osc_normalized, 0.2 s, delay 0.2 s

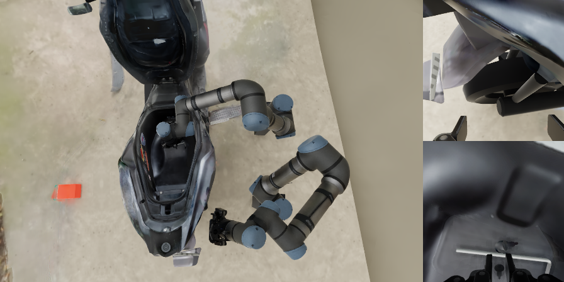R 642 -35 556, -5 10 -99, -87 -49 0, 17. L 378 375 919, 48 2 -88, 3 -100 0, 87. Camera 391 208 2047, 1 -19 -98, -100 -7 0

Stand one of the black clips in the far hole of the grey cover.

[-0.001, 0.005, 0.001, 0.000, 0.000, 0.000, 0.61, 0.000, 0.000, 0.000, 0.000, 0.000, 0.000, -0.99]
